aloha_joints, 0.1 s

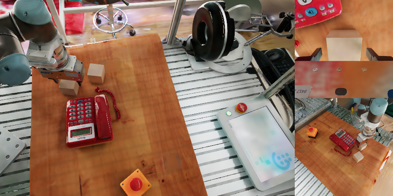R joints 16 -101 125 -114 -89 124, 330 210 56, 0 0 -100, -95 31 0, 84. Camera 479 -278 817, 17 42 -89, 97 -23 8
[0.278, -1.766, 2.178, -1.983, -1.555, 2.173, 0.78]

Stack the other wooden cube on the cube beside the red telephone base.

[0.279, -1.766, 2.032, -1.837, -1.555, 2.173, 0.78]
